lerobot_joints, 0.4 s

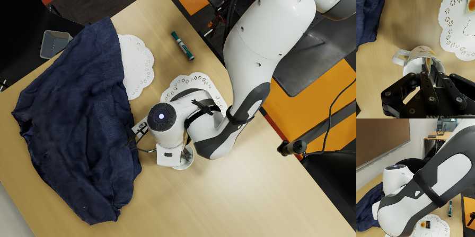R joints 27 41 -12 -105 35 145 -104, 625 193 97, 2 21 -98, -100 -3 -3, 17. Camera 655 226 1129, -9 -11 -99, -79 62 0
{"j1.pos": 26.6, "j2.pos": 41.2, "j3.pos": -12.5, "j4.pos": -104.6, "j5.pos": 35.4, "j6.pos": 144.9, "j7.pos": -104.1, "grip.pos": 19}

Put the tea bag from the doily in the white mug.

{"j1.pos": 25.5, "j2.pos": 42.3, "j3.pos": -11.6, "j4.pos": -102.7, "j5.pos": 35.4, "j6.pos": 144.3, "j7.pos": -104.2, "grip.pos": 28}
